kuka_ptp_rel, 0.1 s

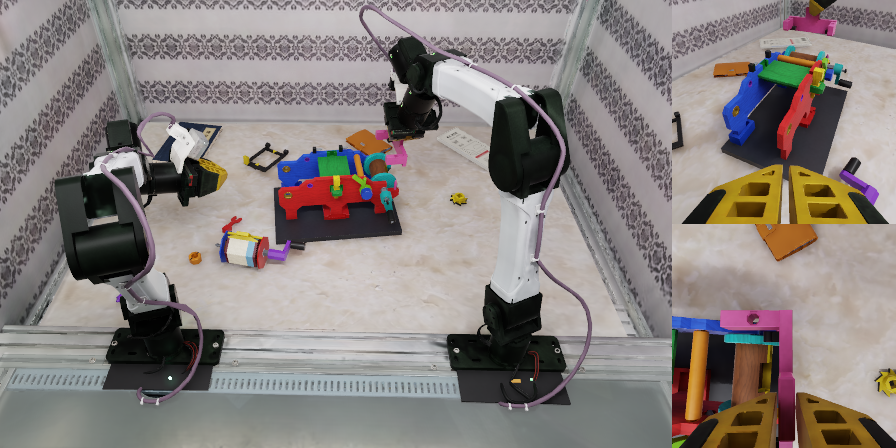R joints 25 102 94 -53 5 13, 409 -131 187, 48 12 -87, 19 -98 -4, 8. L joints 17 64 38 -27 70 52, 267 225 188, 49 -82 -30, -86 -51 0, 0. Camera -534 -14 820, 73 2 -69, 2 -100 0

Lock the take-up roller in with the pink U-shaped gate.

R: PTP_REL {A1 -0.04, A2 -0.10, A3 -0.98, A4 0.85, A5 0.06, A6 0.07}
R: GRIP(0.0)
